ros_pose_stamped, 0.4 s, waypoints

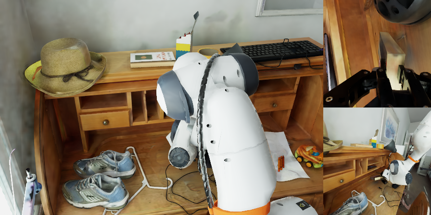R 651 -99 96, 75 -42 -51, -46 23 -86, 21. Camera -271 269 908, 82 -20 -54, -24 -97 0
pose: {position: {x: 0.6511, y: -0.0992, z: 0.0959}, orientation: {x: -0.447, y: 0.746, z: -0.430, w: 0.245}}
gripper: {position: 0.0208}

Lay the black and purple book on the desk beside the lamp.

pose: {position: {x: 0.6709, y: -0.0989, z: 0.0937}, orientation: {x: -0.440, y: 0.737, z: -0.441, w: 0.263}}
gripper: {position: 0.0002}
